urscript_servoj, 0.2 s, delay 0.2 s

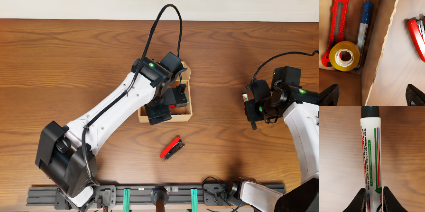R joints -15 82 59 -56 -1 -22, 271 -320 117, 18 -3 -98, 13 -99 6, 15. L joints -40 108 92 -73 8 36, 269 7 135, -6 -11 -99, -97 -23 9, 66. Camera 64 27 788, 33 -4 -94, -2 -100 3
servoj([-0.2613, 1.4279, 1.0251, -0.9776, -0.0231, -0.3753]) # right
rq_move(215) # right
servoj([-0.6903, 1.8887, 1.6111, -1.2781, 0.1409, 0.6367]) # left
rq_move(75) # left

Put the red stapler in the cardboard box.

servoj([-0.0154, 1.3933, 1.1490, -1.0342, -0.0149, -0.5105]) # right
rq_move(255) # right
servoj([-0.8837, 1.6033, 1.3144, -1.0976, 0.1108, 0.2313]) # left
rq_move(63) # left
